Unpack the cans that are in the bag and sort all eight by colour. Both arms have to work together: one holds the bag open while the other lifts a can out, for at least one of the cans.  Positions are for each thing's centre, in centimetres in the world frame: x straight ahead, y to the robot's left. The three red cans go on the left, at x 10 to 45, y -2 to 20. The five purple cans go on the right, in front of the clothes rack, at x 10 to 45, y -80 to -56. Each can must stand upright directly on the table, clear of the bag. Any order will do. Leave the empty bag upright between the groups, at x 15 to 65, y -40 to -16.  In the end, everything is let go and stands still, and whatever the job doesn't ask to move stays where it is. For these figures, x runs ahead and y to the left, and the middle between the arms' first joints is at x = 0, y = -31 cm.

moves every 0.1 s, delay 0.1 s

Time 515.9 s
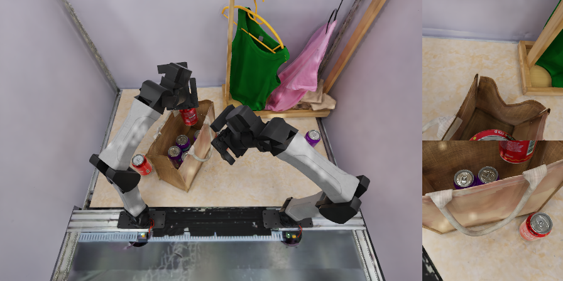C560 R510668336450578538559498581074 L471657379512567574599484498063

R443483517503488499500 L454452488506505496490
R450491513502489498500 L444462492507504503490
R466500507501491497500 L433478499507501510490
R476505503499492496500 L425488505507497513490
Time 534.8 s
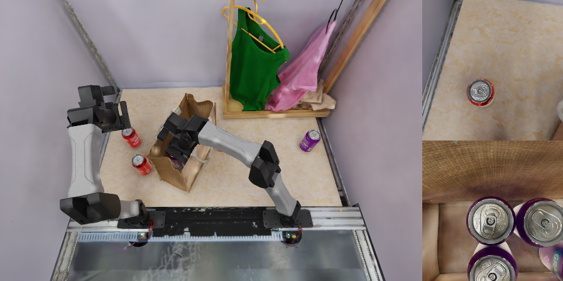C560 R472703348465592516542501591073 L405673363491579560598497518074

R479472514508500515500
R482481512506500511500
R485492510504500507500
R489500508503500504500
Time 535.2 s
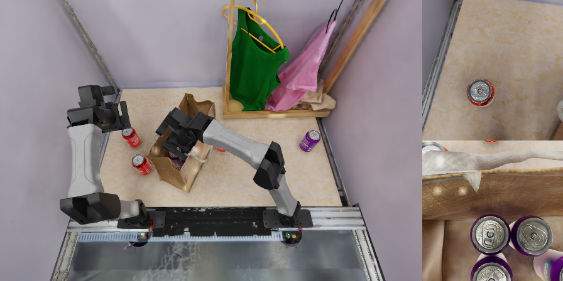C560 R469695350455587521543500590073 L405673363491579560598497518074

R492501507502500503500
R495503505
R498505502
R500506500
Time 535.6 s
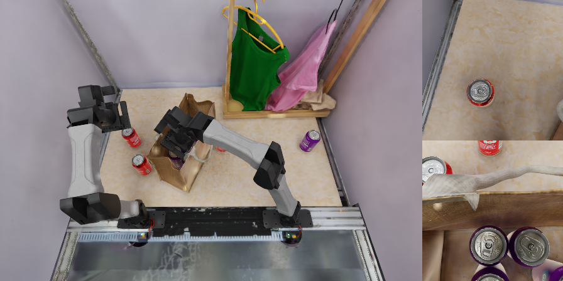C560 R466694351451584524543499590073 L405673363491579560598497518074

R501506499
R501506499
R502506499
R501506499
R501506499
R501506499
R501506499
R501505499
R501504499
